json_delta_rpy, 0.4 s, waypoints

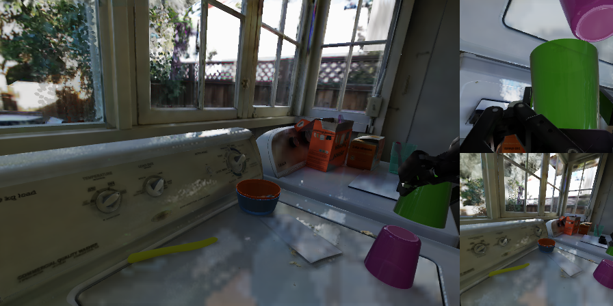R 435 173 150, 45 -41 -79, 74 67 8, 67. Camera 346 690 306, 77 -58 -26, -58 -81 7

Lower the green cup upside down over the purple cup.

{"arm": {"position": {"x": 6.0, "y": 39.2, "z": -3.9}, "rotation": {"roll": -4.3, "pitch": -2.8, "yaw": 0.5}, "grip": 0.31}}
